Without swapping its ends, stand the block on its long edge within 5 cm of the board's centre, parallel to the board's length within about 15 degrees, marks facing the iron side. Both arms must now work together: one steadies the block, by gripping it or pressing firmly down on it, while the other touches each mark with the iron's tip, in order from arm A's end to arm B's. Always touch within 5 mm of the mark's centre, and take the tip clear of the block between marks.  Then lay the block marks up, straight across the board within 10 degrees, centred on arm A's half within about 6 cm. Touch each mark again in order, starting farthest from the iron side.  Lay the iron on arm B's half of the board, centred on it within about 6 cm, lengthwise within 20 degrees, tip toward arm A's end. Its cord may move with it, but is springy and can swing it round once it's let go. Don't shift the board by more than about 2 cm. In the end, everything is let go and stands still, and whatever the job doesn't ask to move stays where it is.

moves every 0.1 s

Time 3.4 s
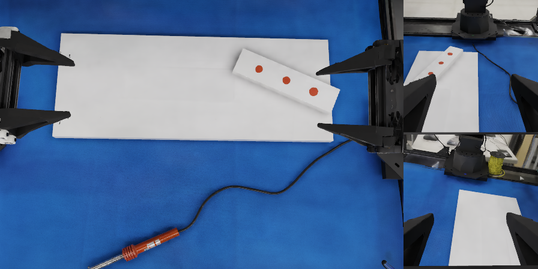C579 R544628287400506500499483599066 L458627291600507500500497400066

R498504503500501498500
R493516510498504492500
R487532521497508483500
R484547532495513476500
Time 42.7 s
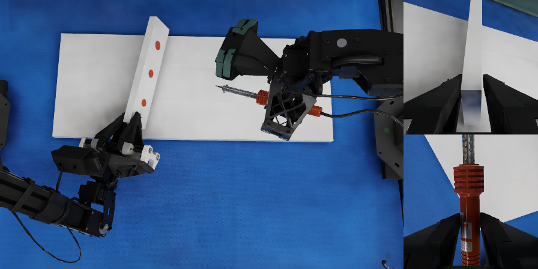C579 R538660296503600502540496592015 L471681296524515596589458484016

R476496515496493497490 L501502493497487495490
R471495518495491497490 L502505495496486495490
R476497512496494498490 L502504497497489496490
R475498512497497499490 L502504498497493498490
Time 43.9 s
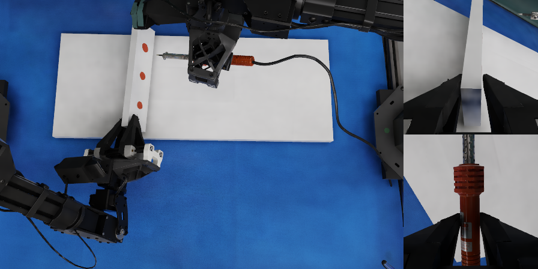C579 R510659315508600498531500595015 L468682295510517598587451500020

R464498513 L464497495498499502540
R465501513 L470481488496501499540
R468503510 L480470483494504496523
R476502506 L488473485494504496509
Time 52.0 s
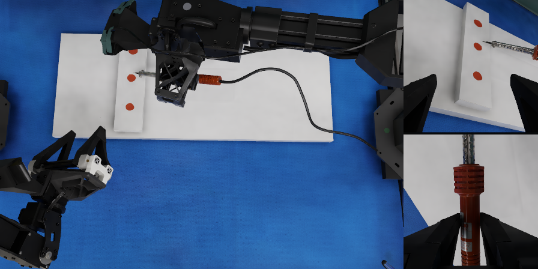C579 R499672309510599497530500595015 L454667285520533592585447500065

R499496495500500503490
R498496494501500503490
R498495493501500503490
R498493494
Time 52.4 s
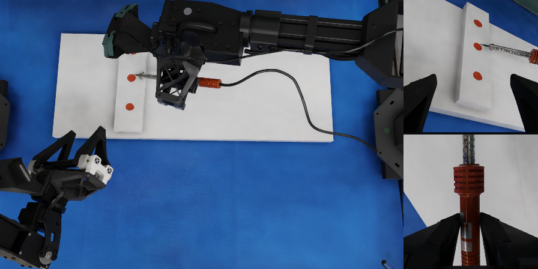C579 R499674309509600497531500595015 L454667285520533592585447500065

R498492495
R498490496
R499490496
R498490496
R498490496
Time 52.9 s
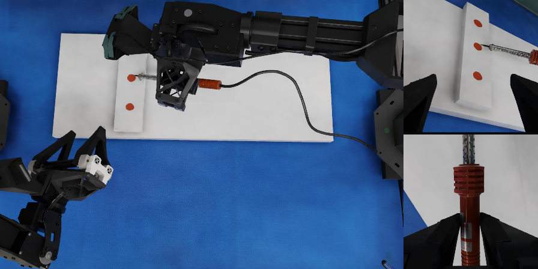C579 R499674308509600497531500595015 L454667285520533592585447500065

R498491497
R499493498
R500496500
hold
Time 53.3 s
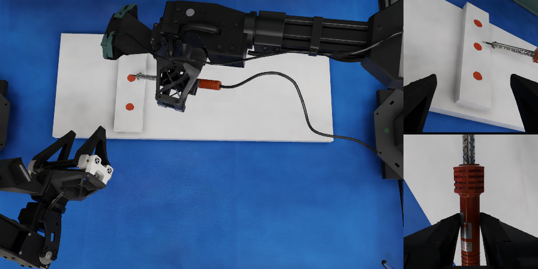C579 R498672308507600498530500595015 L454667285520533592585447500065

hold
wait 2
R500504500
R501507500
R500510500
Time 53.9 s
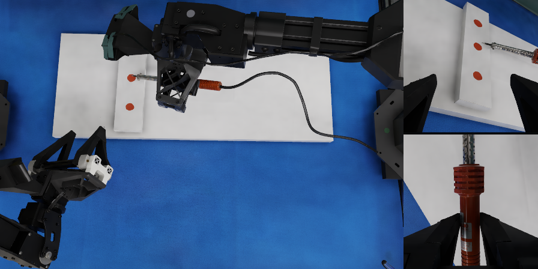C579 R499673308507600498530500595015 L454667285520533592585447500065

R500510499
R500509500
R500511500
R500509499
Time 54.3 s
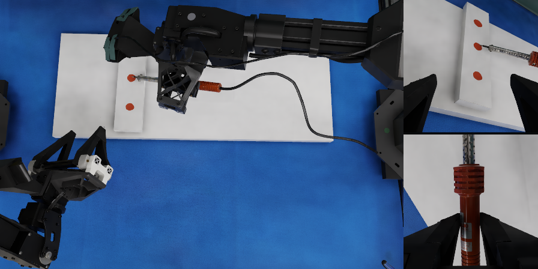C579 R499674308506600498531500595015 L454667285520533592585447500065

R501507500
R501506499
R500505500
R500504499
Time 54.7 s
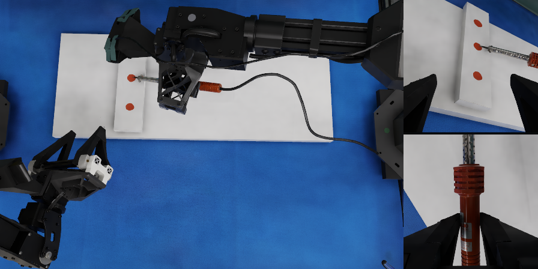C579 R499675308507600498531500595015 L454667285520533592585447500065

R500504500
R500504500
R500504500
R500504499
R500503499
R500503500
R500503500
hold
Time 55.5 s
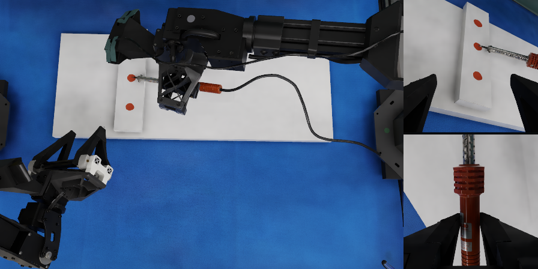C579 R499676307507600498531500595015 L454667285520533592585447500065

hold
hold
hold
hold
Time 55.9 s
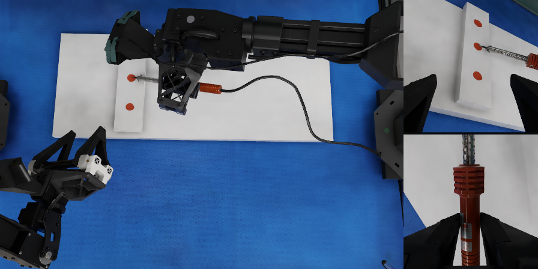C579 R499676307507600498531500595015 L454667285520533592585447500065

hold
R500491500
R499482500
R499477495
R498474491
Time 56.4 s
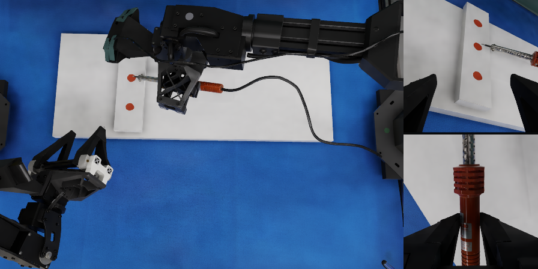C579 R499673307510599497531500595015 L454667285520533592585447500065

R497477480
R497480474
R498482478500499503490
R498487481500499503490
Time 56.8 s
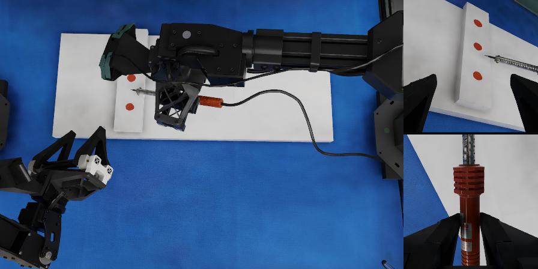C579 R499671299510599498530499595015 L454667285520533592585447500065

R499492485500500503490
R499494487500501503490
R500495487
R501495490
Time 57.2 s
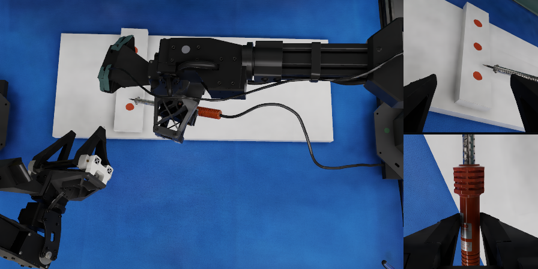C579 R498672294509600498531500595015 L454667285520533592585447500065

R501495494
R501497496
R501498498
R502499497
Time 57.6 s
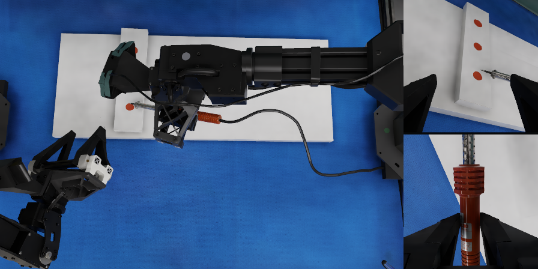C579 R498674293509600498531500595015 L454667285520533592585447500065

R501499497
R502497498
R501495500
R501494500
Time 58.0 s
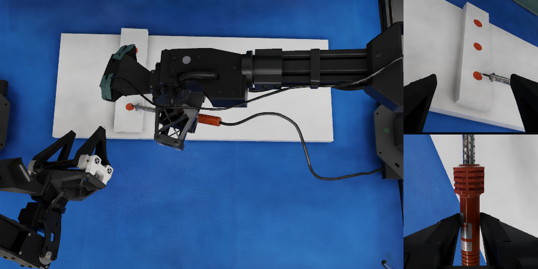C579 R498675292508600498531500595015 L454667285520533592585447500065

R501494500
R501494500
R501494500
R501494500
R501495500
R501497501
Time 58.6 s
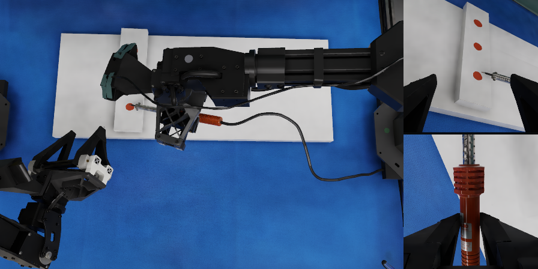C579 R499674292508600498531500595015 L454667285520533592585447500065

hold
hold
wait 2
R500503499
R500506499
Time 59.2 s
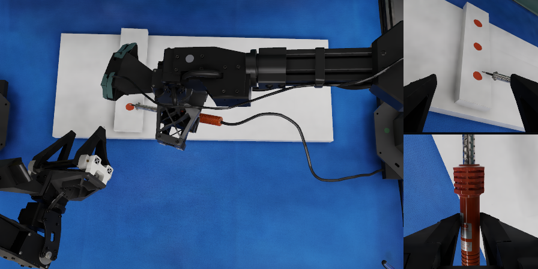C579 R499674292507600498531500595015 L454667285520533592585447500065

R500507498
R501510499
R501510499
R501508499
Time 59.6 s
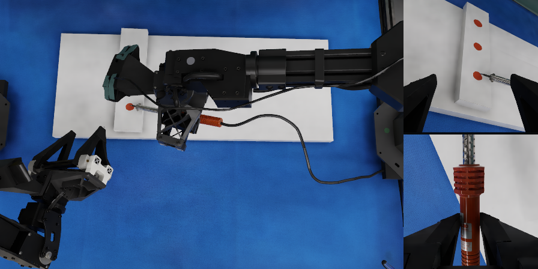C579 R499676292507600498531500595015 L454667285520533592585447500065

R500506499
R500504499
R500504499
R500504499
R501504499
R500504498
R501504499
R500503499
R500503499
R500503500
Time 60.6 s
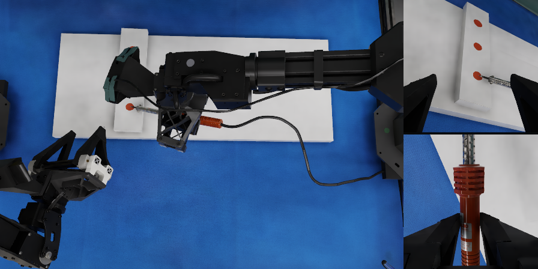C579 R499676292507600498531500595015 L454667285520533592585447500065

hold
hold
hold
hold
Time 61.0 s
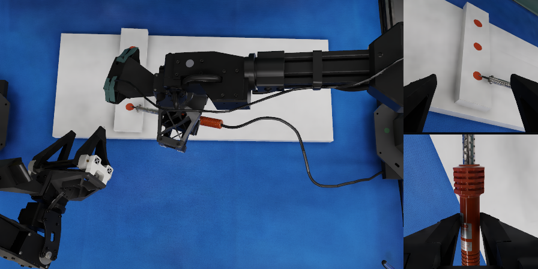C579 R499677292507600497531500595015 L454667285520533592585447500065

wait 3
R500494500
R500490500
R501478501
R502467502500499502490
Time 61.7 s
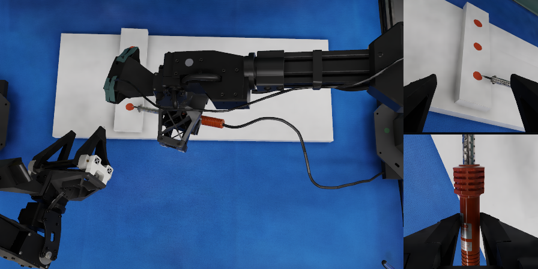C579 R500675292510599497531500595015 L454667285520533592585447500065

R513470510501497508490
R523475518502495513490
R520483516502496510490
R523494519502497510490
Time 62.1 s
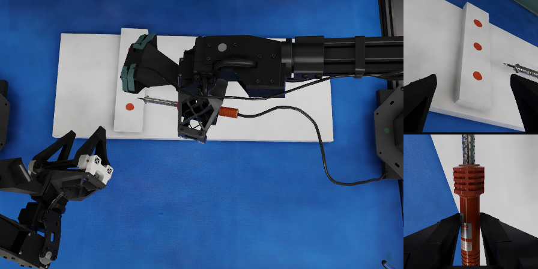C579 R506669295499600499526502597015 L454667285520533592585447500065

R529501520502495511490
R534503523502493514490
R525501519502496510490
R525502518502497510490
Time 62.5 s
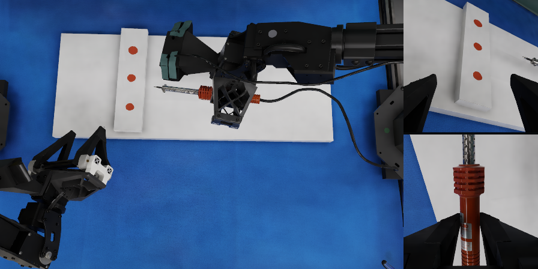C579 R515671302487599500519502598015 L454667285520533592585447500065

R529506518502495511490
R534506521502494513490
R525504518501497509490
R525505517501497509490
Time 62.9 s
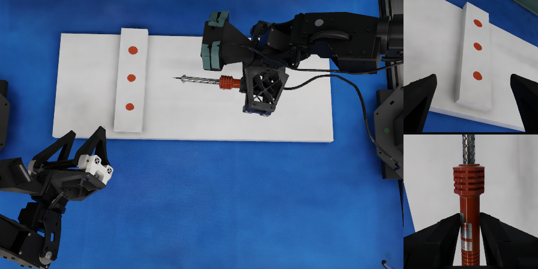C579 R525673308475597501512502599015 L454667285520533592585447500065

R529508517501495511490
R534509520501495513490
R526507517501498509490
R524511515501499508490
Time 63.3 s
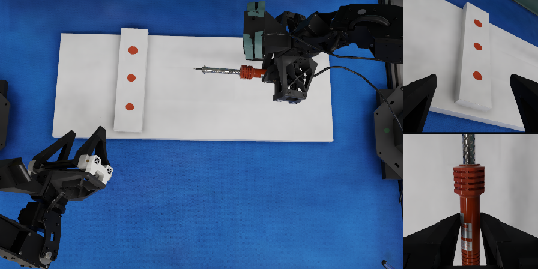C579 R534676313462593500504501600015 L454667285520533592585447500065

R526518513501496508490
R521515512500499506490
R513519509499503503490
R506525502
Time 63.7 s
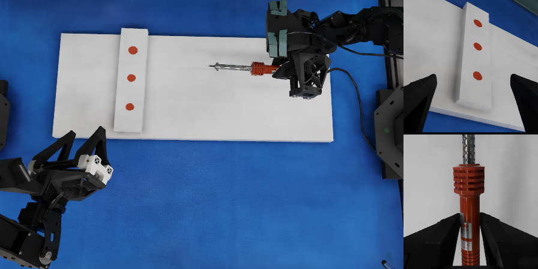C579 R540680317455589501501500600015 L454667285520533592585447500065

R505529499
R504528500
R505523500
R505518500
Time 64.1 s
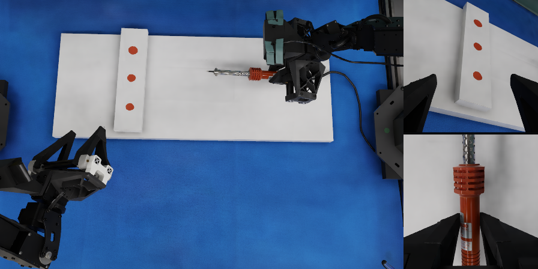C579 R539687317455589501501500600015 L454667285520533592585447500065

R505514500
R505513499
R505511498
R505508499
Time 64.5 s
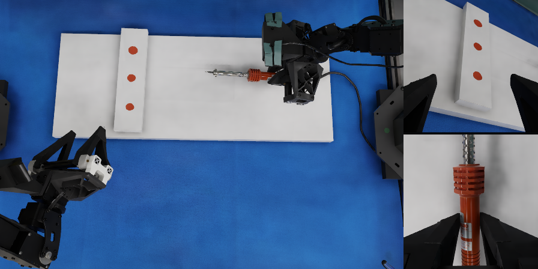C579 R539689317455589501502500600015 L454667285520533592585447500065

R506507499
R506507499
R506507499
R505507499
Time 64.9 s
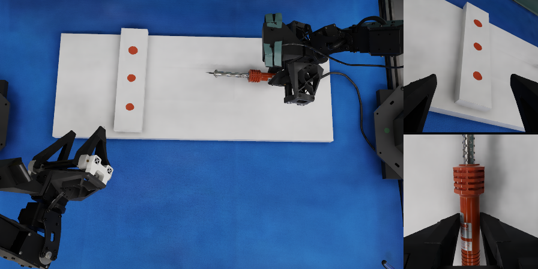C579 R540690317455589501502500600015 L454667285520533592585447500065

R505505499499500499519
R504504500499500499519
R502502500500500500514
hold
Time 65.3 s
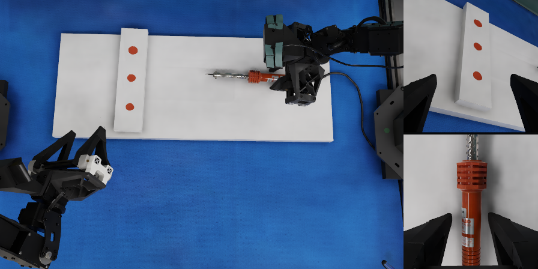C579 R541691317456590500502501600032 L454667285520533592585447500065

hold
hold
hold
R501492500
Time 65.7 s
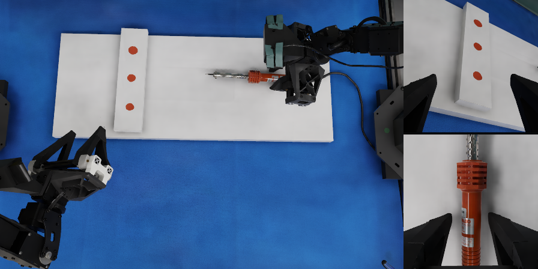C579 R541691317456590500502501600032 L454667285520533592585447500065

R502483500
R504463500
R504448502
R502450504501500502533
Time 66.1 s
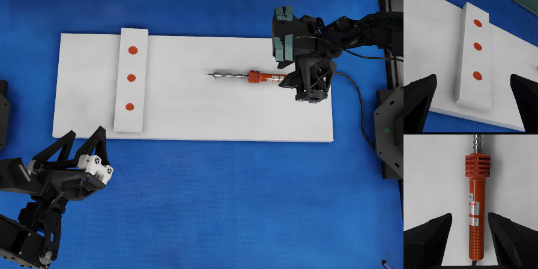C579 R543680316457590499502502600039 L454667285520533592585447500065

R500460505502500502533
R498475505502500502520
R496485504
R495491504
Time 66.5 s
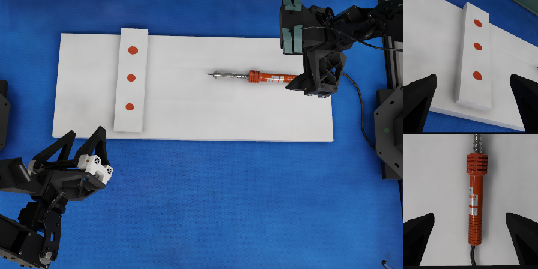C579 R545675316457590499500502600065 L454667285520533592585447500065

R494492504
R494491504
R494492504
R496493503
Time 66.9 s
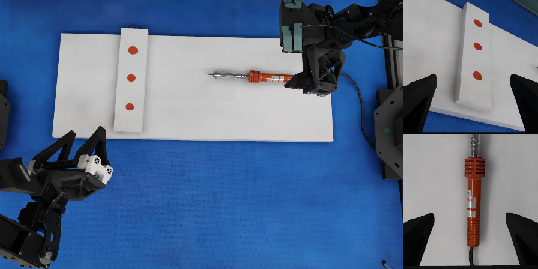C579 R544673316456590500501501600065 L454667285520533592585447500065

R497495502
R499497501
R499499501
hold
